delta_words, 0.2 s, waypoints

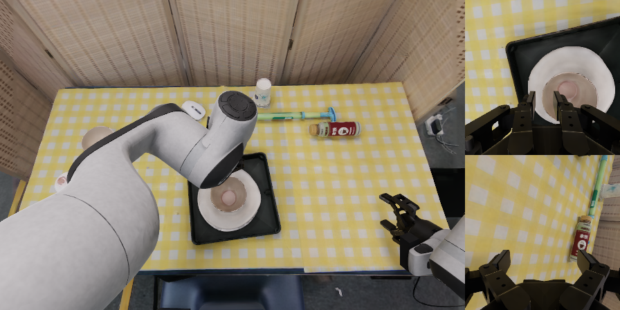R 419 732 156, -26 70 67, -25 -72 65, 85. L -54 688 260, -18 98 1, 98 18 -5, 24. Camera 857, -1 91 41, 100 1 0

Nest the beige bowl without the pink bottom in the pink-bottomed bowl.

R right 0 tipaway 0 L left 162 down 1 away 67 tipaway 1 ccw 1 open 4
